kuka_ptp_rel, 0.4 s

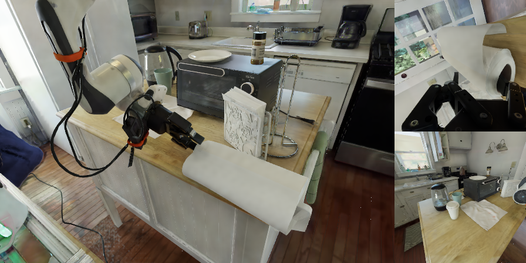R joints -29 24 16 -141 -100 109 97, 409 -305 68, 3 -93 -36, 40 35 -85, 66. Camera 17 -557 405, 71 47 -53, 52 -85 -5

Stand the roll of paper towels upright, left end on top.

PTP_REL {A1 -0.17, A2 0.49, A3 -0.53, A4 0.45, A5 -0.69, A6 -0.01, A7 0.15}
GRIP(26.1)
